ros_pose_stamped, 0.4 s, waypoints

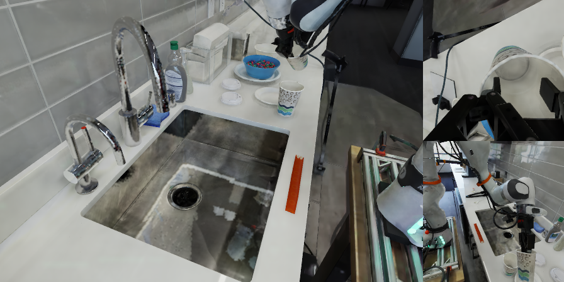R 372 -418 399, -26 -65 -71, 26 66 -70, 51. Camera 307 547 693, 27 -74 -61, -93 -38 4
pose: {position: {x: 0.3723, y: -0.4184, z: 0.3990}, orientation: {x: -0.171, y: -0.909, z: 0.373, w: 0.070}}
gripper: {position: 0.0513}

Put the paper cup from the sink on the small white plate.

pose: {position: {x: 0.4051, y: -0.4584, z: 0.3978}, orientation: {x: -0.180, y: -0.961, z: 0.207, w: 0.037}}
gripper: {position: 0.0509}
